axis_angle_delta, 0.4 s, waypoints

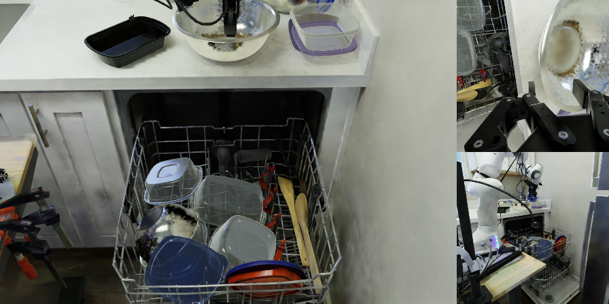R 652 331 158, 6 47 -88, 13 87 47, 53. Camera 547 -559 596, 8 72 -69, 99 -11 0

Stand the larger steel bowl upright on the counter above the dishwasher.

position: -1.1 -0.4 1.0; rotation: -0.05 0.72 0.69 1.0; gripper: 5.2
